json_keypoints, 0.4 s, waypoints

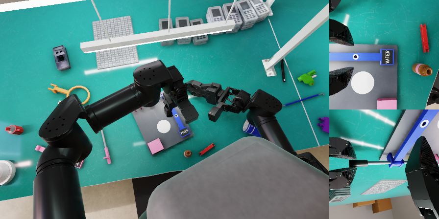R 487 -125 39, 60 67 -43, 49 12 86, 15. L 360 -44 70, -20 -5 -98, -24 97 0, 43. Camera 168 51 861, 27 -6 -96, -21 -98 0
{"right": {"points": [414.5, -205.5, 91.0, 478.3, -127.4, 23.6, 495.5, -123.1, 54.2]}, "left": {"points": [384.1, -38.0, 187.1, 352.8, -13.3, 69.5, 368.0, -74.8, 69.6]}}

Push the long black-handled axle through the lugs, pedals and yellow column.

{"right": {"points": [412.3, -197.3, 90.8, 479.6, -117.9, 30.2, 489.3, -115.4, 47.5]}, "left": {"points": [384.3, -38.2, 187.1, 352.9, -12.9, 69.6, 368.3, -75.5, 69.7]}}
